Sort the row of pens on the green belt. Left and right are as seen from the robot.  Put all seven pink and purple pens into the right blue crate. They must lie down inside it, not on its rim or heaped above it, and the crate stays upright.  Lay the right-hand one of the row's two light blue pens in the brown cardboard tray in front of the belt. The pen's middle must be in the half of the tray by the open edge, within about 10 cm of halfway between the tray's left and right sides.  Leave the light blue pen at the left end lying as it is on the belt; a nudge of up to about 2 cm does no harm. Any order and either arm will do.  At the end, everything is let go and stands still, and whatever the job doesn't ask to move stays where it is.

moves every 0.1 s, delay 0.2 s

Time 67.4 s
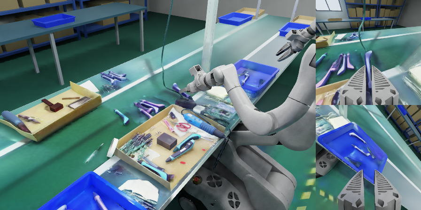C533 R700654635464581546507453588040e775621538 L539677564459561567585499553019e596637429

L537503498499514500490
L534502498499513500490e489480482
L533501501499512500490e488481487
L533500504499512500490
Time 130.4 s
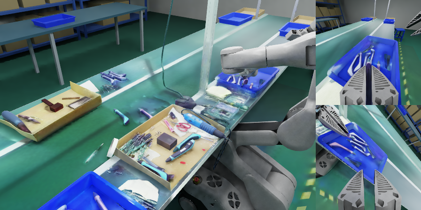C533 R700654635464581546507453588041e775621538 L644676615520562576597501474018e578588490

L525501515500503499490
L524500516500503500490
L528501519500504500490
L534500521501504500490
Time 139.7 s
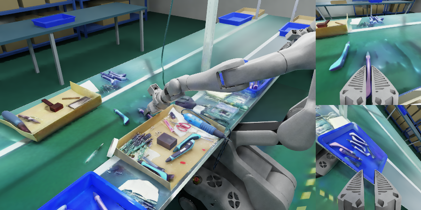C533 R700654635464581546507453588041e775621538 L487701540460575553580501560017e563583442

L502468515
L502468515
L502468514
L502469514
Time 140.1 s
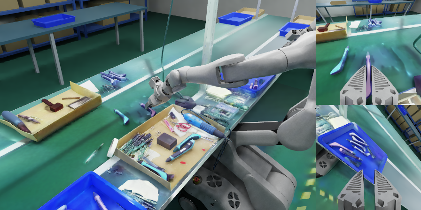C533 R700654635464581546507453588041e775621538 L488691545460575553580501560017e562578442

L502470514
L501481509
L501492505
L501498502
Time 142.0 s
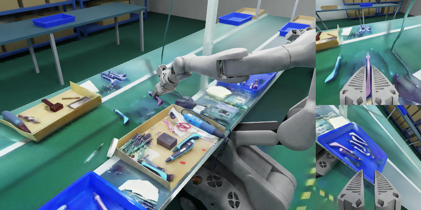C533 R700654635464581546507453588041e775621538 L501679553467574559588500548017e563572437

L536500504499513500490
L534499504499513500490
L534500503499513500490
L535499504499514500490
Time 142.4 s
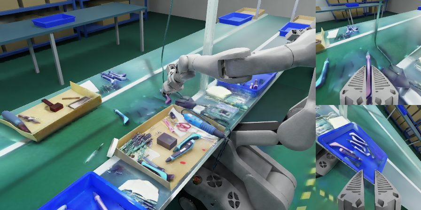C533 R700654635464581546507453588041e775621538 L515678556479574564595501531017e563571434

L534500503499513499490
L533499504499512500490
L535500504499513500490
L536500505500514500490
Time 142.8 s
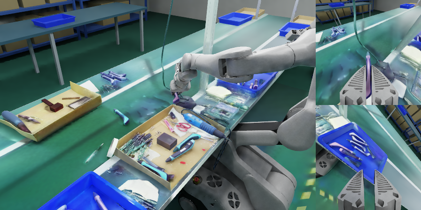C533 R700654635464581546507453588041e775621538 L529677558492575566599500512017e564570433

L535500507500513500490
L537499509500512500490
L538499510499512500490
L526500507499509500490
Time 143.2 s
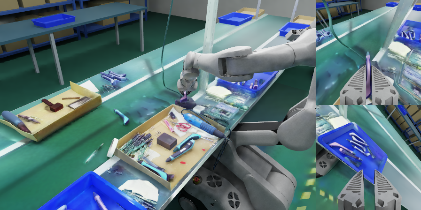C533 R700654635464581546507453588041e775621538 L543677560503575566600500494017e563569433

L525501508500508500490
L531501509500509500490
L538500512500511500490
L527501509499508501490
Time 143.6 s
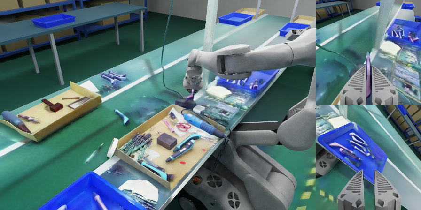C533 R700654635464581546507453588041e775621538 L555677563512576564598500482017e563568436

L526501510499507500490
L531501512499508500490
L536501513500509500490
L525502509500506501490
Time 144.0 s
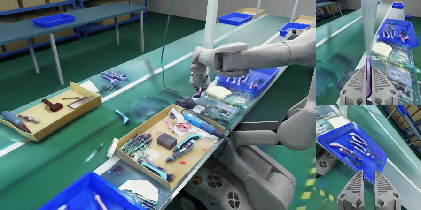C533 R700654635464581546507453588041e775621538 L566677568519576562596500471017e562568441

L525502510500506500490
L530502514499506500490
L535502516499507500490
L525502511500505500490
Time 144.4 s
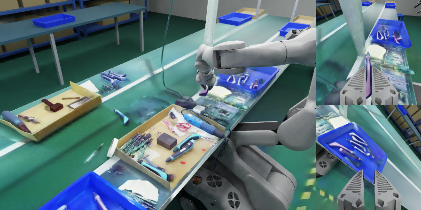C533 R700654635464581546507453588041e775621538 L578676572524576560593501463017e562568446

L524502512500504500490
L529502516500504500490
L534502519499505500490
L524503512499504500490
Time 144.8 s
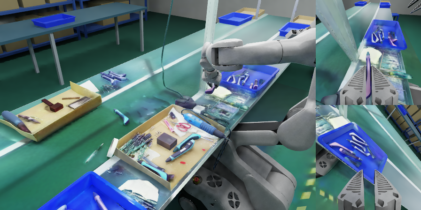C533 R700654635464581546507453588041e775621538 L588676578528576559590501456017e562569453

L523502513500503500490
L527502517500503500490
L532502520499504500490
L522502513
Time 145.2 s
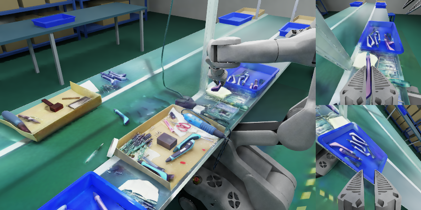C533 R700654635464581546507453588041e775621538 L599676584531576557588501452017e563569461

L522502513
L526503518500501500490
L532503521500503500490
L523503514
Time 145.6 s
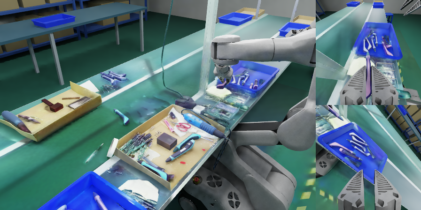C533 R700654635464581546507453588041e775621538 L608676591532576556586501450017e565570469

L522502514
L526502518500501499490
L532502521
L522503514499502500490
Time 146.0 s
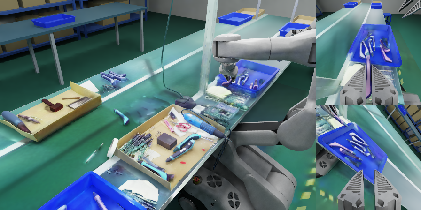C533 R700654635464581546507453588041e775621538 L618676598533576556585501448017e568572477

L523503514
L526502519500501500490
L532502522501502499490
L523503514
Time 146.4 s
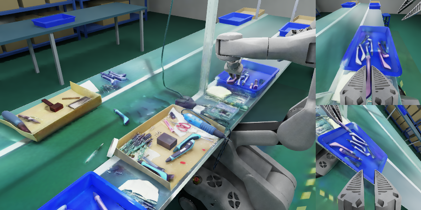C533 R700654635464581546507453588041e775621538 L628676605534576555584501446017e573573486

L523502514
L527502519500502500490
L533503521500503499490
L522502513
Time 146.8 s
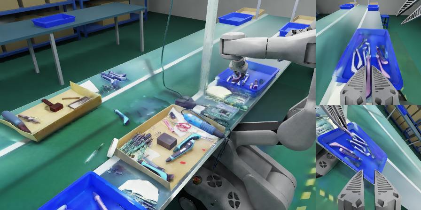C533 R700654635464581546507453588041e775621538 L637676613536575555583501445017e579575493

L522502513501502500490
L526503517501502500490
L523512514
L515521508501502499490
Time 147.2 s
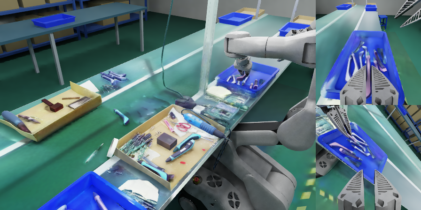C533 R700654635464581546507453588041e775621538 L646677619537575554582501443017e585576500

L508529502
L504531501
L503528500
L503525499
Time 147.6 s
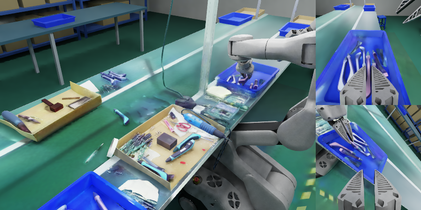C533 R700654635464581546507453588041e775621538 L651685622539574555581501441017e591581504

L503520499
L502518499
L502510500500500500514
L502505500500500500514
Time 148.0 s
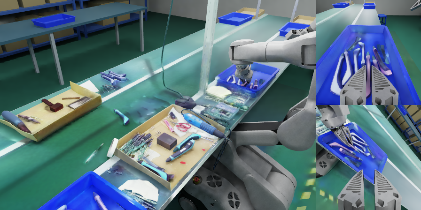C533 R700654635464581546507453588041e775621538 L651693622539574555581501441017e593586505

L501502500500501500513
hold
L500502500
hold
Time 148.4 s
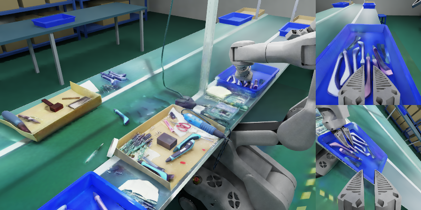C533 R700654635464581546507453588041e775621538 L652695622539574554581500441029e594587506

hold
L496492494
L493482489
L488474487500499500524
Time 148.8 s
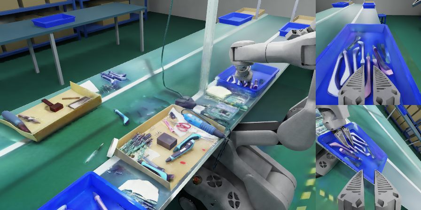C533 R700654635464581546507453588041e775621538 L652695622540574554580500441029e593587505

L485472485500499501524
L482465481500500501512
L480458478
L480462481
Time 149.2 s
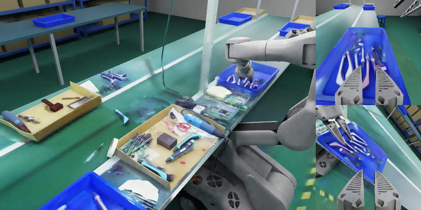C533 R700654635464581546507453588041e775621538 L649685616540574554580500441052e585581500

L481469484
L489483491
L494493497
L498499498
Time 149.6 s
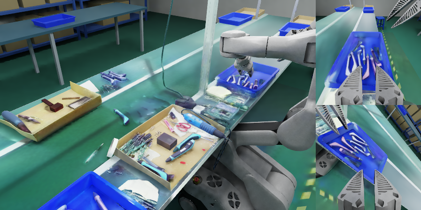C533 R700654635464581546507453588041e775621538 L643672609540574554580501441052e577573492

L499499499
hold
hold
hold
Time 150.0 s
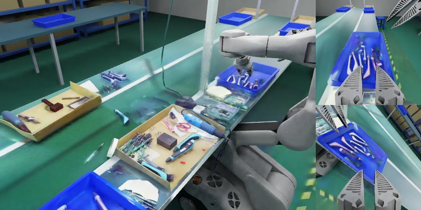C533 R700654635464581546507453588041e775621538 L642671609539574555581501441052e577572491

hold
hold
hold
hold
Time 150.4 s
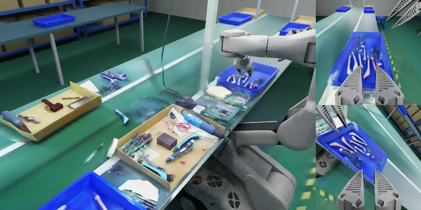C533 R700654635464581546507453588041e775621538 L642671608539574554581501441052e577572491

hold
hold
hold
hold
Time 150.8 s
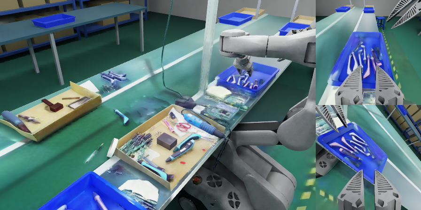C533 R700654635464581546507453588041e775621538 L642671608539574554581501441052e577572491

hold
hold
hold
hold
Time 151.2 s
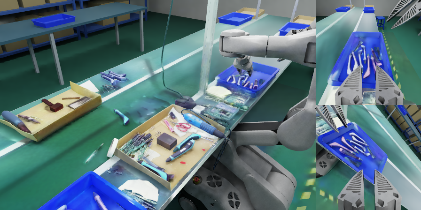C533 R700654635464581546507453588041e775621538 L642671608539574554581501441052e577572491

done
